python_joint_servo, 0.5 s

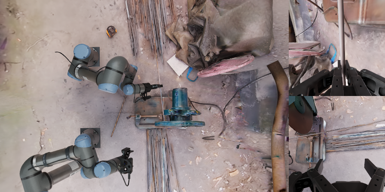R joints -73 -55 -112 -78 82 16, 374 -395 545, 45 -2 -89, -3 -100 1, 87. L joints -111 -138 -124 46 114 73, 576 84 136, 84 11 -54, -53 -7 -84, 9. Camera 502 -28 2009, -3 2 -100, 100 -1 -3
right.servo_j([-1.278, -0.954, -1.955, -1.355, 1.425, 0.278])
right.gripper.move(0.087)
left.servo_j([-1.937, -2.413, -2.159, 0.810, 1.987, 1.277])
left.gripper.move(0.009)

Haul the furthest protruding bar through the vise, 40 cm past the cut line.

left.servo_j([-1.901, -2.272, -2.162, 0.451, 1.883, 1.217])
left.gripper.move(0.000)
